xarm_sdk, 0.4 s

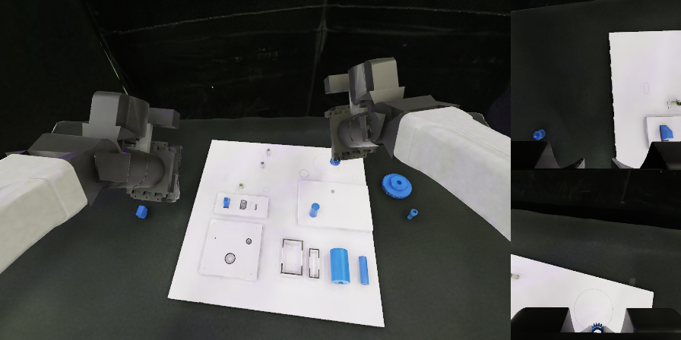R 519 -209 71, 62 4 -78, 6 -100 0, 12. L 450 149 80, 51 -11 -86, -22 -97 0, 30. Camera 182 -21 533, 57 -1 -82, -7 -100 -4
right.set_servo_cartesian([519.1, -208.8, 71.1, -179.8, -38.4, 3.3])
right.set_gripper_position(137)
left.set_servo_cartesian([450.3, 148.8, 79.6, -179.8, -31.2, -13.1])
left.set_gripper_position(341)

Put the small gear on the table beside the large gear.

right.set_servo_cartesian([508.3, -263.0, 97.2, -180.1, -42.8, -3.3])
right.set_gripper_position(0)
left.set_servo_cartesian([443.0, 113.2, 79.2, -180.3, -26.9, -11.5])
left.set_gripper_position(346)
